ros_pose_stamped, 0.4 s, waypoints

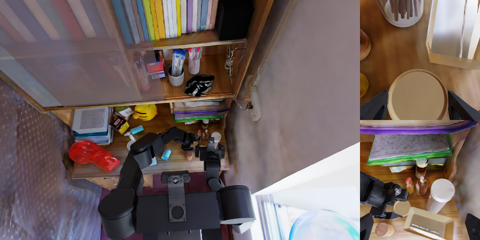R 323 -172 285, 81 -6 -59, -7 -100 1, 99. L 412 -115 23, -13 -57 -81, -98 21 1, 62. Camera -47 -24 1391, 43 -1 -90, -6 -100 -2
right_pose: {position: {x: 0.3231, y: -0.1717, z: 0.2850}, orientation: {x: 0.890, y: -0.032, z: 0.454, w: 0.020}}
right_gripper: {position: 0.0991}
left_pose: {position: {x: 0.4119, y: -0.1147, z: 0.0231}, orientation: {x: 0.600, y: -0.738, z: 0.191, w: 0.243}}
left_gripper: {position: 0.0615}

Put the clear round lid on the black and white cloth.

right_pose: {position: {x: 0.3231, y: -0.1718, z: 0.2851}, orientation: {x: 0.890, y: -0.031, z: 0.454, w: 0.020}}
right_gripper: {position: 0.1000}
left_pose: {position: {x: 0.4302, y: -0.0818, z: 0.1703}, orientation: {x: 0.733, y: -0.571, z: 0.293, w: 0.226}}
left_gripper: {position: 0.0557}
